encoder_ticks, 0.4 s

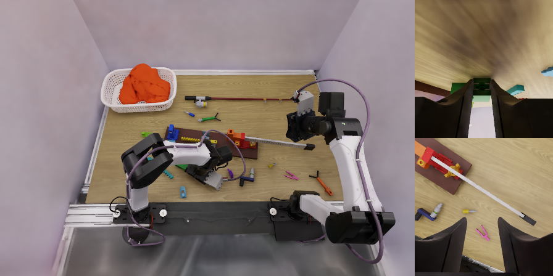R joints -3 60 64 -57 -17 -22, 248 -279 216, 58 27 -77, 42 -91 1, 43. L joints -61 106 60 -53 -13 57, 182 116 14, 12 24 -96, -87 50 1, 24. Camera -183 49 938, 49 -1 -87, -1 -100 1
2017,2731,2782,1395,1859,1798,43,1353,3255,2734,1444,1904,2701,24

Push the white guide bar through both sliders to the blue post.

2017,2731,2782,1395,1859,1798,43,1352,3234,2754,1408,1904,2700,0
